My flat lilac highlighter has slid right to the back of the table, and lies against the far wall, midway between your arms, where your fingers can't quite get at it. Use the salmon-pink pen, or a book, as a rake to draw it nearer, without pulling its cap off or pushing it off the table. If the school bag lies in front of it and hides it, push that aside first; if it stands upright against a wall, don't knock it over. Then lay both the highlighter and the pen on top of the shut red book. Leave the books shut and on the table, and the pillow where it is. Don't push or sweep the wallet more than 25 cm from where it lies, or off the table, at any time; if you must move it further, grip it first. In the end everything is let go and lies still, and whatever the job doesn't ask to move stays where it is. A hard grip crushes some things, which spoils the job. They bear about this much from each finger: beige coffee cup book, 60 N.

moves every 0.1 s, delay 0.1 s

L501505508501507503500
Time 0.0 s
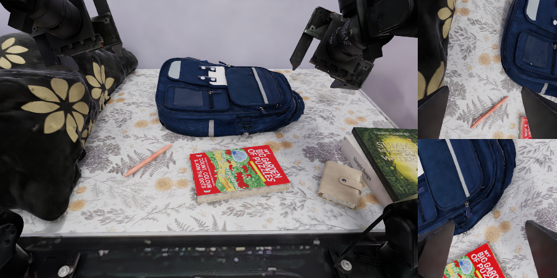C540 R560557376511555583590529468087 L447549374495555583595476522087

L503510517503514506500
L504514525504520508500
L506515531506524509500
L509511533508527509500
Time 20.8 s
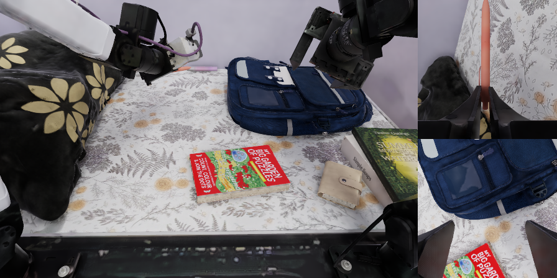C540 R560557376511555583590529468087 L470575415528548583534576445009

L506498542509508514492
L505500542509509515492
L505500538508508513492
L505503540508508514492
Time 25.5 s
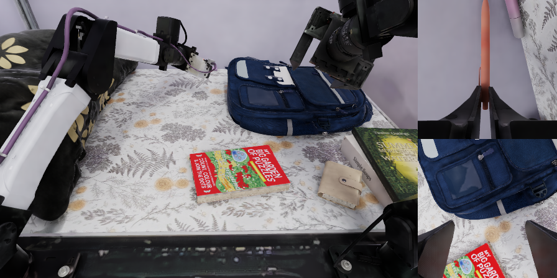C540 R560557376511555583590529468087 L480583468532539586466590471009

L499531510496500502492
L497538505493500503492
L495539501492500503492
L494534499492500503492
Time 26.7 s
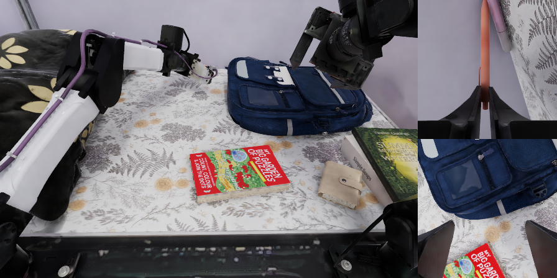C540 R560557376511555583590529468087 L481591470532542585466589469009

L495513466490499504492
L496512457489498505492
L496512451489498505492
L498513446490497505492
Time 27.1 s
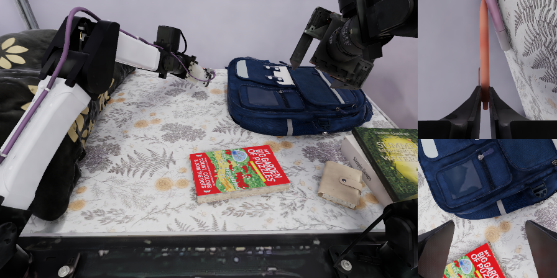C540 R560557376511555583590529468087 L479591463531545584464587467009

L499513444490497504492
L498514444491497503492
L496514445491497503492
L495515444492496503492
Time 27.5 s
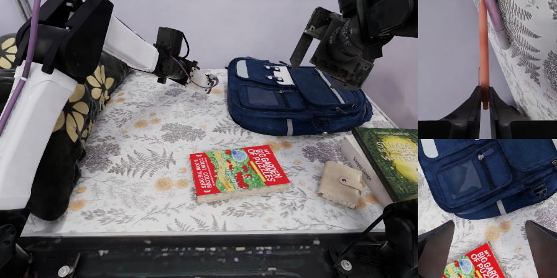C540 R560557376511555583590529468087 L481590449530548582463585464009

L495515444492496503492
L494516443493496503492
L494516442493496503492
L492516442494496503492
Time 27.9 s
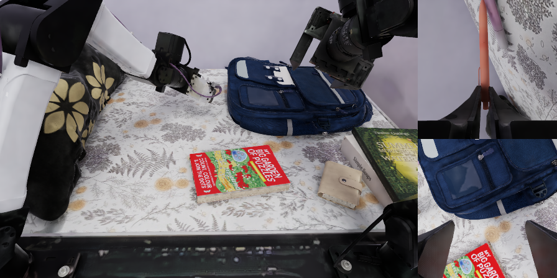C540 R560557376511555583590529468087 L482589434529550582462584462009

L492517442494496503492
L491517442494495503492
L491517443494495503492
L490518450494495504492
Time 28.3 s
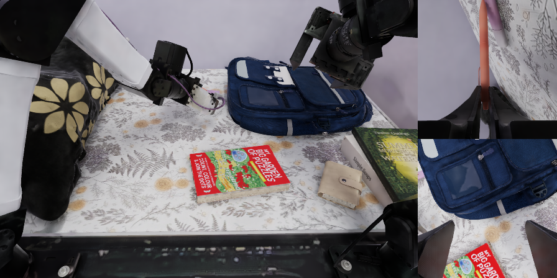C540 R560557376511555583590529468087 L483589419529550582462584462009

L489516458495495503492
L488509473497495502492
L487509480497495502492
L491499491500496500492
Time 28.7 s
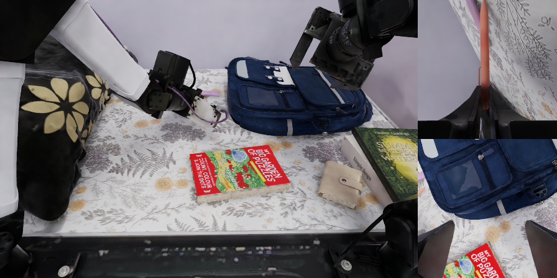C540 R560557376511555583590529468087 L484591409528552581462583460009

L494490498503496498492
L494472500502497498492
L494455501502497498492
L494456501502497498492
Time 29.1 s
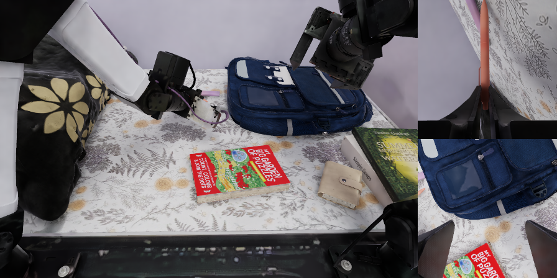C540 R560557376511555583590529468087 L484590409527552581462583460009

L498463501503497498492
L496482500501497499492
L494500497498497501492
L493503496498497501492
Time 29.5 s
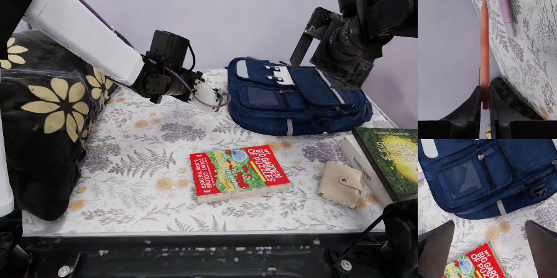C540 R560557376511555583590529468087 L485579410529548583464586463009

L494501498499497500492
L495499498
L495499498
L496498499
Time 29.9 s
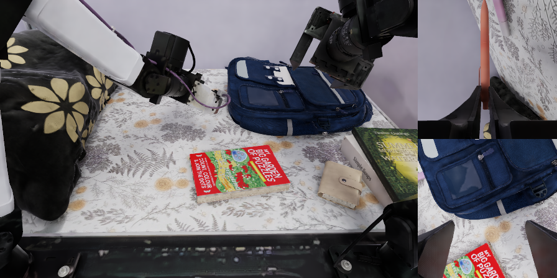C540 R560557376511555583590529468087 L484580409527550582464585461009

L498497499
L498498499
L499498499
hold
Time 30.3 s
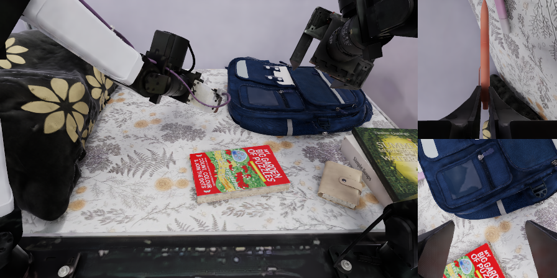C540 R560557376511555583590529468087 L483580409526549583465585461009

L500502499
L500503499
L500503499
hold
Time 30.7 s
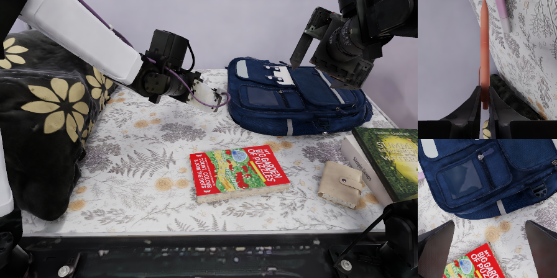C540 R560557376511555583590529468087 L483579409526549583465585461009

hold
hold
hold
L504492490494500495492
L508485479488500490492
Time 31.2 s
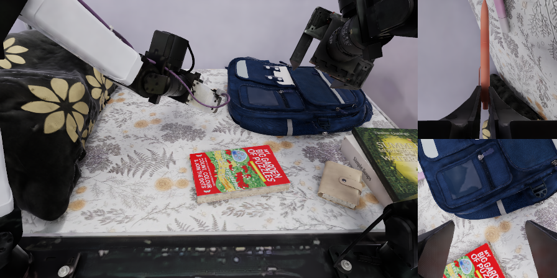C540 R560557376511555583590529468087 L483580409526549583465585460009

L512483466483501486492
L517482459480501482492
L522491454478502481492
L522503452475502481492
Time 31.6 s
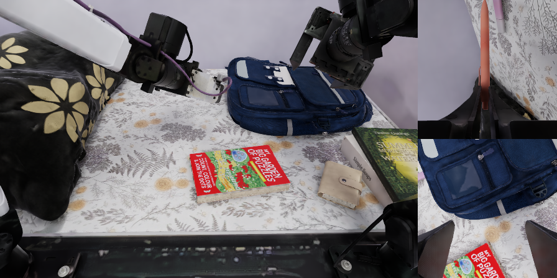C540 R560557376511555583590529468087 L484573400531555578476584451009

L521510451474502482492
L520512450474501481492
L519513448474501481492
L519516446473502481492
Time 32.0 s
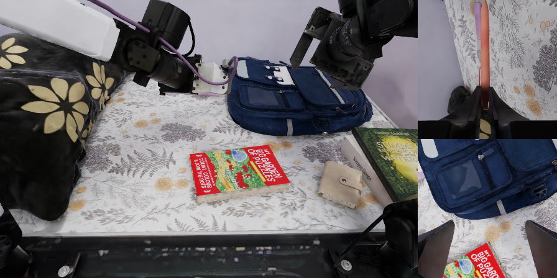C540 R560557376511555583590529468087 L490573388542561567491576436009

L518519445473502482492
L519519446473502482492
L519519446473502482492
L520517446473502481492
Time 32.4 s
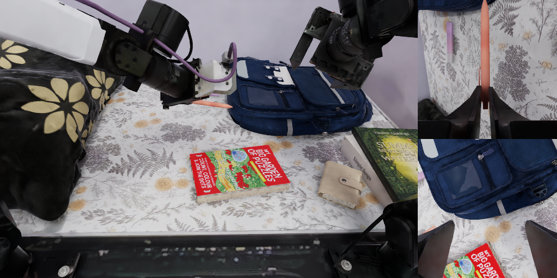C540 R560557376511555583590529468087 L495576374553565554504562422009

L520517447473502481492
L521516447474502480492
L524514449475502479492
L525513451476502478492
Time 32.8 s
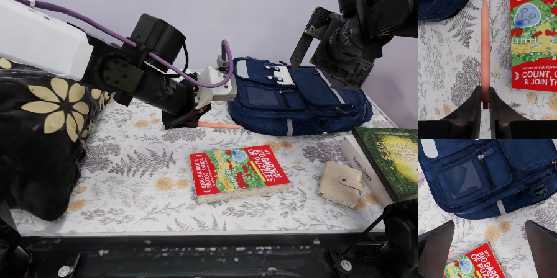C540 R560557376511555583590529468087 L498582359563566540513541410009

L526512454477502478492
L525512458478502478492
L522506469483503482492
L520506476486503483492
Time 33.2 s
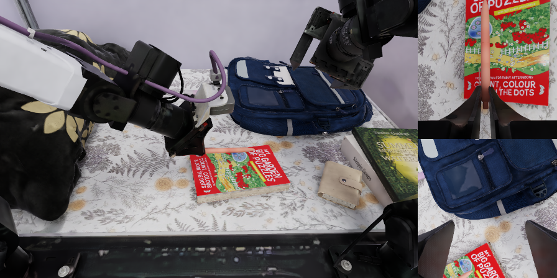C540 R560557376511555583590529468087 L502589346574562528520519404009

L520506481488503484492
L517510482489503487492
L514515484490504490492
L512514489493504492492
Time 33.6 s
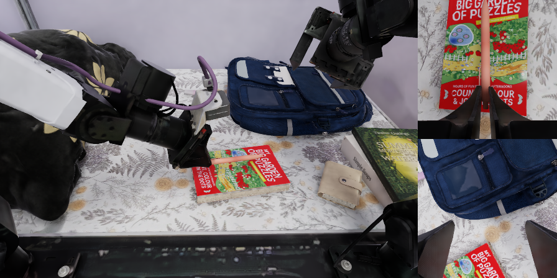C540 R560557376511555583590529468087 L505591342581554523523507403009

L510512492495504494492
L509510493496504495492
L508509494497504496492
L507511494497504497492
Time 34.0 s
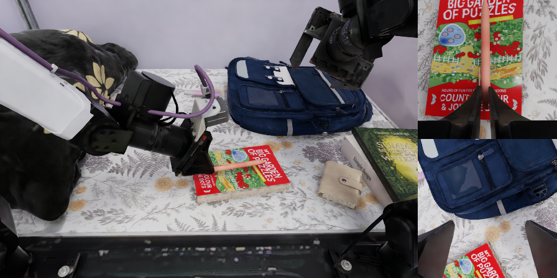C540 R560557376511555583590529468087 L507594340583551522524503403009

L505513494497504498492
L505514494498504499492
L504511494498504499492
L504508495498504499492
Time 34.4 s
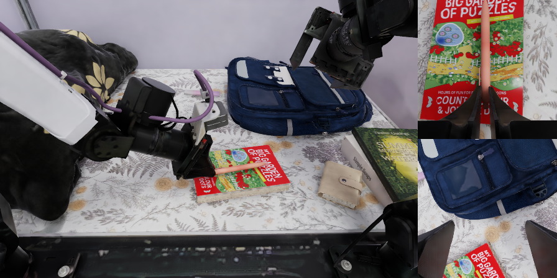C540 R560557376511555583590529468087 L507596340584550521524502403009

L504506494498504499492
L504506494498504500492
L503507494498504500492
L503507494497504500492
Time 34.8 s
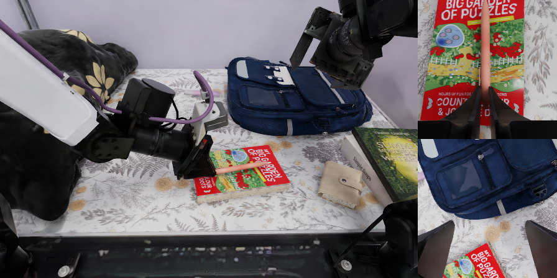C540 R560557376511555583590529468087 L507596341584550521524502403009

L503506494498504500492
L502503496499503500492
L502500498
hold
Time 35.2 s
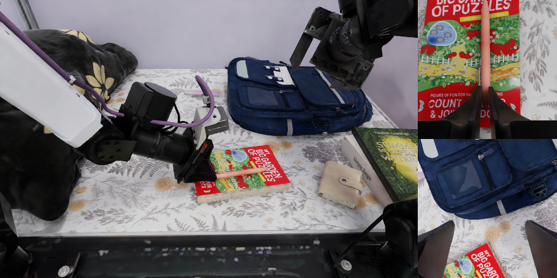C540 R560557376511555583590529468087 L508598339585550518521500402009

hold
hold
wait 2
L500500501500500500514
L500500501500500500505
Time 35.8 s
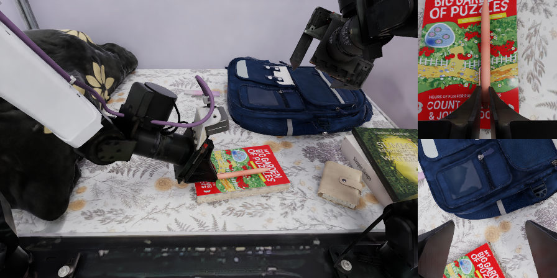C540 R560557376511555583590529468087 L508598339585550517520500402009

hold
hold
hold
hold
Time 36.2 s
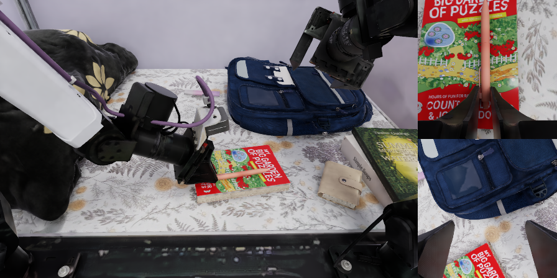C540 R560557376511555583590529468087 L508598339585550517520499402014

hold
L500496500500500500513
L500494500500500500513
L500483502500500500516
L500473504500500500507
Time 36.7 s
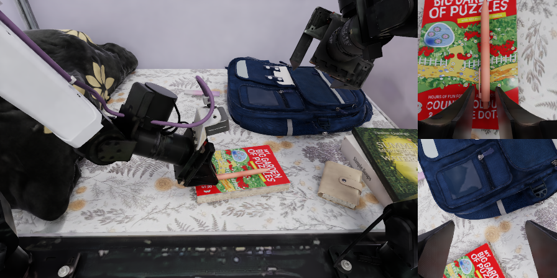C540 R560557376511555583590529468087 L508598339585550517520499402027

L500461516501499499508
L500455527
L495466538500498500508
L491480541499498502506
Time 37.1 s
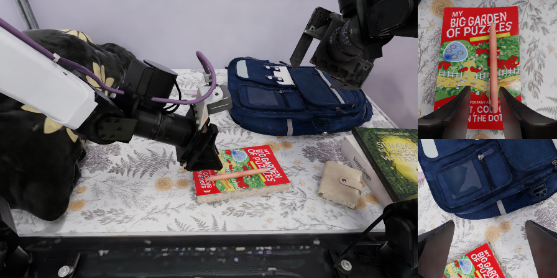C540 R560557376511555583590529468087 L510587344586547518521501402036

L490490538498499503500
L491500537497500503506
L492503538496501503505
L492502541497500502500
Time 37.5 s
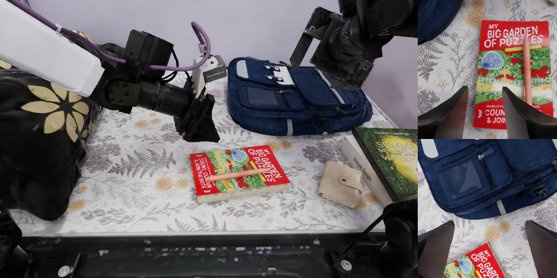C540 R560557376511555583590529468087 L508582358586547522524501403043

L493500543498500501505
L494500542499500501505
L494501542
L495501527
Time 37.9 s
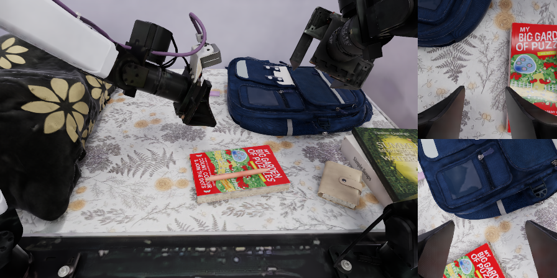C540 R560557376511555583590529468087 L506583373585547523526501403049

L495502527498501500506
L494503529497500500506
L495503540
L494503531
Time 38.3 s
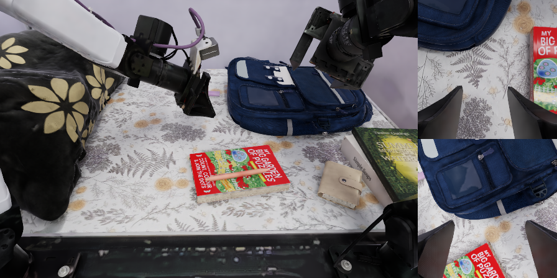C540 R560557376511555583590529468087 L506583384586546523526501403054

L493504529498499501505
L493504528497500500505
L495504538
L493504530
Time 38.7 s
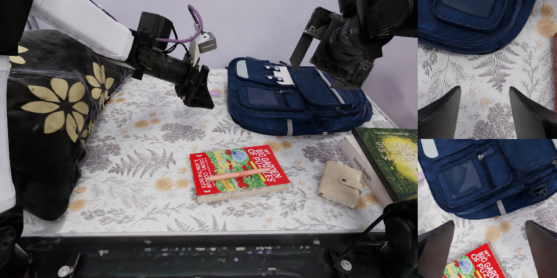C540 R560557376511555583590529468087 L505584395586545524527501404058

L491507529497499501500
L492508528497499501500
L495506538
L493507528
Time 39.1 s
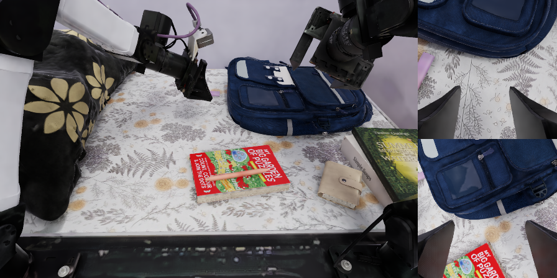C540 R560557376511555583590529468087 L504585406586544526528501404058

L491510528496499501500
L491511528496499500500
L494510538497499500500
L491517540497498500500
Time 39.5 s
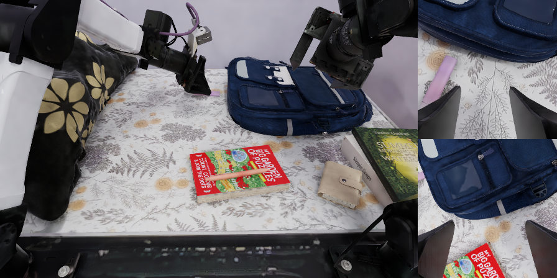C540 R560557376511555583590529468087 L503587418586543527530502404058

L489522537495498500500
L490524532495498500500
L492517519495499501500
L493516512495500501500
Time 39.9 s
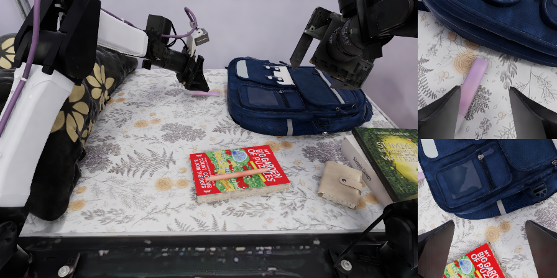C540 R560557376511555583590529468087 L502593430586542530532502405058

L494514507496500501500
L495513510
L493516508497500500500
L492514506497500500500
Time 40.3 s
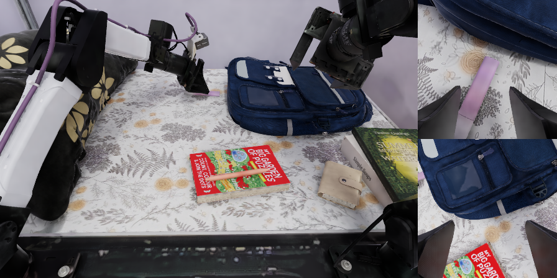C540 R560557376511555583590529468087 L502598434585543529532501405058

L492512502497500500500
L493508501
L495506501
L496507501
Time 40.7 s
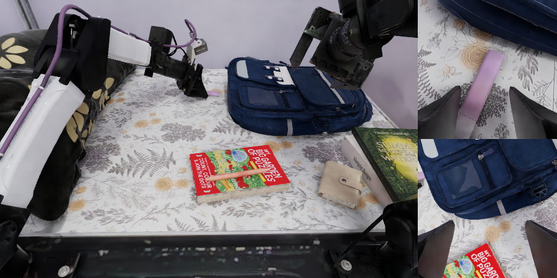C540 R560557376511555583590529468087 L501602435585544529532500405058

L496510502
L495509502
L496506502
L495503502
